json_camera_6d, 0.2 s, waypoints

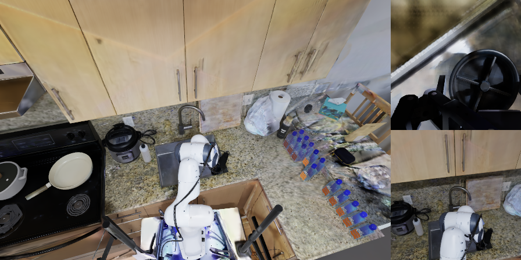R 176 336 1744, 19 67 72, -35 73 -58, 87. Camera 1596, 0 -63 -77
{"arm": {"position": [0.176, 0.336, 1.744], "rotation": [0.918, 0.143, -0.369, -0.349, 0.732, -0.584], "gripper": 0.087}}

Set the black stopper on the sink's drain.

{"arm": {"position": [0.176, 0.337, 1.731], "rotation": [0.908, 0.151, -0.392, -0.373, 0.716, -0.590], "gripper": 0.060}}
